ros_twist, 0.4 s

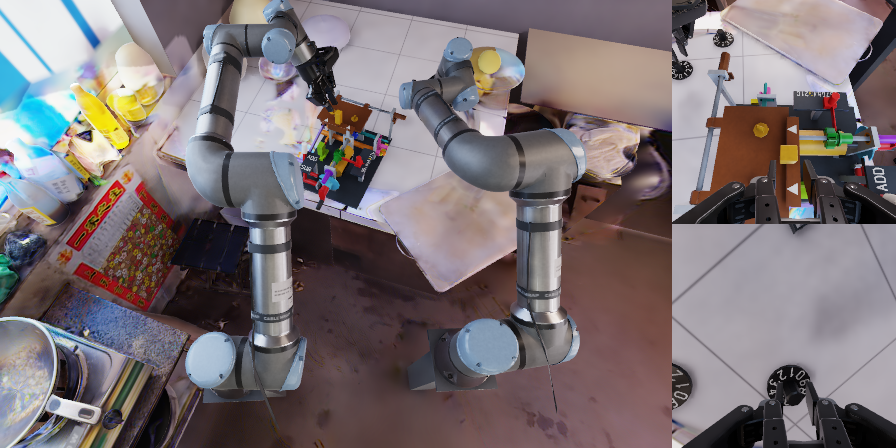R 856 -361 82, 25 -1 -97, 84 50 21, 26. L 743 11 232, -21 -42 -88, -89 46 -1, 30. Camera -122 18 1068, 47 0 -89, -4 -100 -2

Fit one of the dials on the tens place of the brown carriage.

right_twist: {linear: {x: 0.018, y: -0.015, z: -0.012}, angular: {x: -0.14, y: 0.06, z: 0.03}}
right_gripper: {position: 0.026}
left_twist: {linear: {x: 0.000, y: 0.000, z: 0.000}, angular: {x: 0.00, y: 0.00, z: 0.00}}
left_gripper: {position: 0.029}
